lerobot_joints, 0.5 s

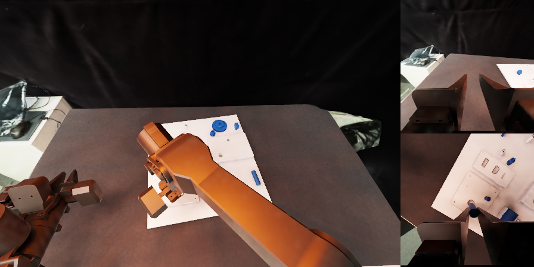R joints 41 114 95 -59 0 0, 321 32 91, 16 14 -98, 66 -76 0, 12. L joints 10 63 19 26 -1 0, 340 313 138, 93 18 -31, 19 -98 0, 23. Camera 164 -24 556, 59 -2 -81, -2 -100 1
{"right_j1.pos": 41.2, "right_j2.pos": 113.6, "right_j3.pos": 95.1, "right_j4.pos": -59.3, "right_j5.pos": -0.1, "right_j6.pos": 0.2, "right_grip.pos": 14, "left_j1.pos": 10.1, "left_j2.pos": 63.0, "left_j3.pos": 18.7, "left_j4.pos": 26.3, "left_j5.pos": -0.6, "left_j6.pos": 0.2, "left_grip.pos": 27}

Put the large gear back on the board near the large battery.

{"right_j1.pos": 36.6, "right_j2.pos": 116.3, "right_j3.pos": 99.2, "right_j4.pos": -61.8, "right_j5.pos": -0.1, "right_j6.pos": 0.0, "right_grip.pos": 6, "left_j1.pos": 10.1, "left_j2.pos": 63.0, "left_j3.pos": 18.7, "left_j4.pos": 26.3, "left_j5.pos": -0.6, "left_j6.pos": 0.2, "left_grip.pos": 27}
